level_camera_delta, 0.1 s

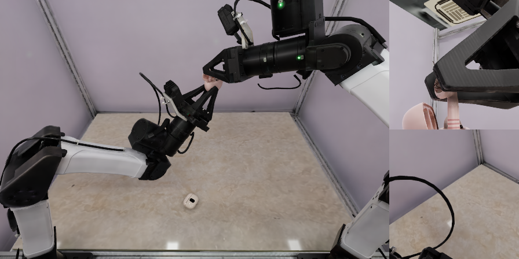R 33 194 426, -83 34 44, 54 26 80, 13. L 33 248 425, 62 -65 44, 56 -3 -83, 20. Camera 674, -1 67 75, 100 2 0

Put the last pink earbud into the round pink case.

R501502499501500501487 L500500500500500500480
